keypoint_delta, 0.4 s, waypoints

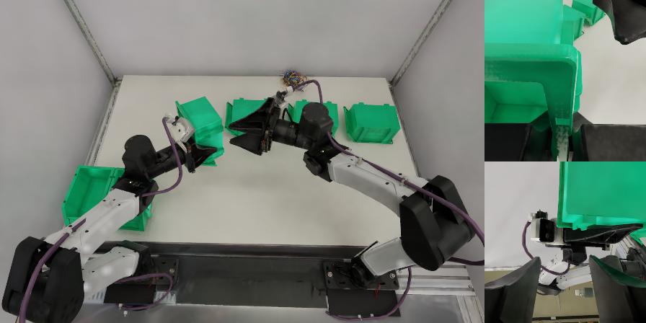R -19 557 397, -95 1 31, 1 100 -1, 59. L -86 646 410, 84 8 54, 55 -8 -83, 6. Camera 851, -1 87 49, 100 1 0

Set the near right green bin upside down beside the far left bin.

R500500500500496500500505500 L499483507497486505503482496
